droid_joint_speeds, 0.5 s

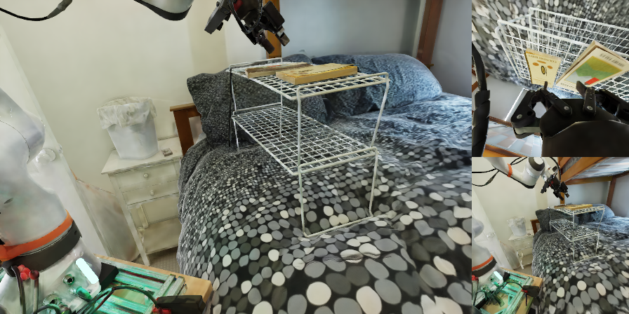R joints -52 -6 21 -116 -28 138 25, 523 -383 425, 23 -54 -81, 68 69 -26, 74. Camera -215 -561 475, 82 39 -43, 37 -92 -13

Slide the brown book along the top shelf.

[-0.08, 0.37, -0.02, 0.47, 0.18, -0.17, -0.13, 0.24]
